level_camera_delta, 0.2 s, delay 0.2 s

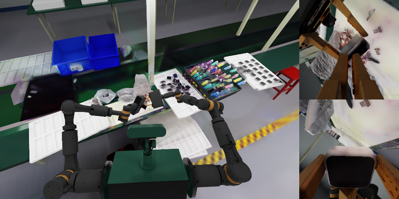R -38 908 677, -92 37 -9, 31 59 -74, 47. L -59 874 644, 29 71 65, -46 70 -55, 3. Camera 1001, 0 79 62, 100 0 0

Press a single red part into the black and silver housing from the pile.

R498495497500499500489 L497493495507517515536
